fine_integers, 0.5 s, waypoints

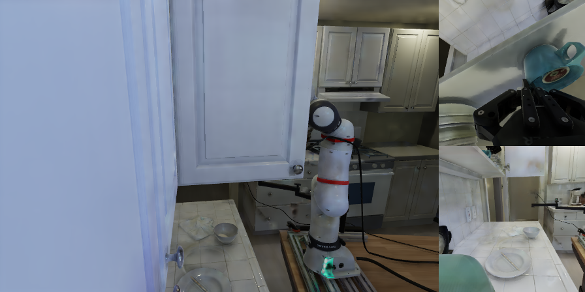R 680 -113 558, 61 -1 -79, 29 93 21, 5. Camera 411 880 770, 3 -97 -25, -100 -3 0
67969,-11322,55771,4624,24509,1410,516

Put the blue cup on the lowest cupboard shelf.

68664,-10815,55752,4515,24334,1381,5
